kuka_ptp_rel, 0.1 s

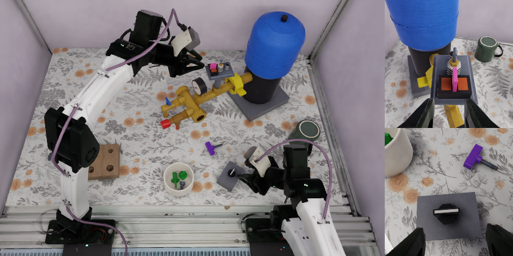R joints 3 32 20 -43 -36 -39, 165 -200 106, 45 60 -66, 80 -60 -1, 49. L joints -27 117 119 -37 46 26, 422 -48 319, 18 -89 -41, -98 -20 2, 26. Camera -161 4 956, 49 -4 -87, -1 -100 4

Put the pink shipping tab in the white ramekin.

R: PTP_REL {A1 -0.50, A2 -0.51, A3 -0.46, A4 -0.32, A5 -0.39, A6 -0.55}
L: GRIP(25.8)
